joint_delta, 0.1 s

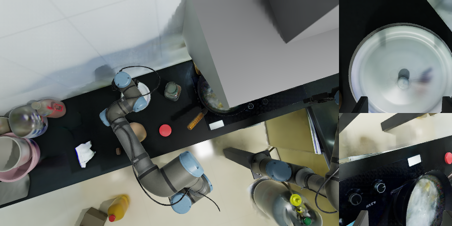R joints -121 -87 -92 -111 123 156, 338 -491 356, 3 63 -78, 22 75 62, 88. L joints -73 -120 -73 -78 91 -34, 700 377 175, 0 3 -100, 77 -64 -2, 87. Camera 415 233 1330, 9 -3 -100, -30 -95 0

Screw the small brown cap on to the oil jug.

L504503497502500507501
